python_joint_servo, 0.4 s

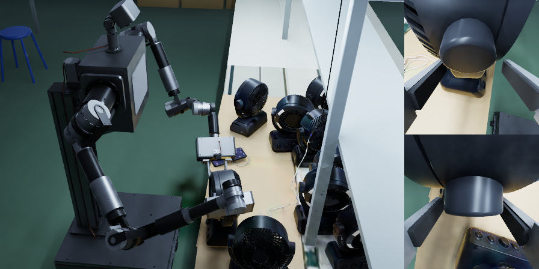R joints 139 -48 -103 -79 76 118 -86, 476 -434 167, -2 45 -89, 97 23 9, 54. L joints -114 -107 155 -91 -23 61 3, 426 -227 167, 15 -80 -58, -97 -23 6, 56. Camera 501 -1561 1284, -8 82 -56, 99 10 0
right.servo_j([2.420, -0.832, -1.804, -1.375, 1.334, 2.057, -1.508])
right.gripper.move(0.054)
left.servo_j([-1.990, -1.862, 2.697, -1.592, -0.401, 1.073, 0.055])
left.gripper.move(0.056)

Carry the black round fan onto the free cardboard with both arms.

right.servo_j([2.449, -0.830, -1.799, -1.372, 1.342, 2.089, -1.495])
right.gripper.move(0.082)
left.servo_j([-2.002, -1.860, 2.692, -1.628, -0.404, 1.115, 0.040])
left.gripper.move(0.082)
